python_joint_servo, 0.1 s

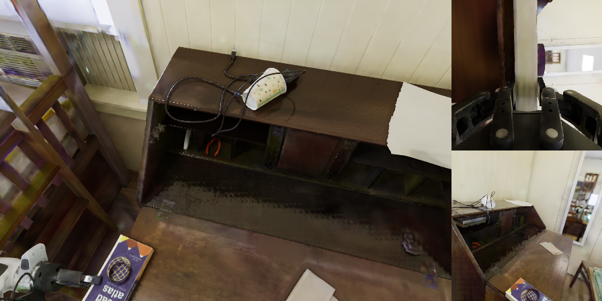R joints 84 82 -35 -65 -18 66 51, 374 295 0, 11 -99 4, -5 3 100, 30. Camera 265 -81 866, 58 11 -81, 19 -98 0
arm.servo_j([1.462, 1.438, -0.609, -1.141, -0.309, 1.144, 0.896])
arm.gripper.move(0.030)

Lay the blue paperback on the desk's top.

arm.servo_j([1.468, 1.399, -0.601, -1.198, -0.308, 1.184, 0.903])
arm.gripper.move(0.000)
